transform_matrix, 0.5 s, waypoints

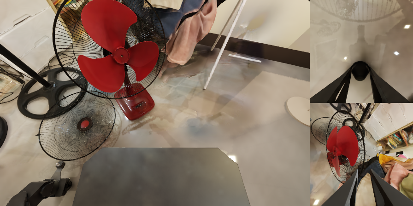R 714 80 667, 25 66 -71, 82 24 51, 30. L 151 482 15, 0 0 -100, 1 -100 0, 44. Base. Camera 219 23 756, 50 0 -87, 0 -100 0
right matrix: -0.511 0.823 0.249 0.714 0.711 0.242 0.660 0.080 0.483 0.514 -0.709 0.667; gripper: 0.030
left matrix: 1.000 0.008 0.000 0.151 0.008 -1.000 0.004 0.482 0.000 -0.004 -1.000 0.015; gripper: 0.044
base: 0.000 0.000 0.000

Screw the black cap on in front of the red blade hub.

right matrix: -0.511 0.824 0.243 0.713 0.707 0.242 0.664 0.081 0.489 0.511 -0.707 0.680
left matrix: 1.000 0.011 -0.003 0.155 0.011 -1.000 -0.004 0.482 -0.003 0.004 -1.000 0.024; gripper: 0.000
base: 0.000 0.000 -0.001
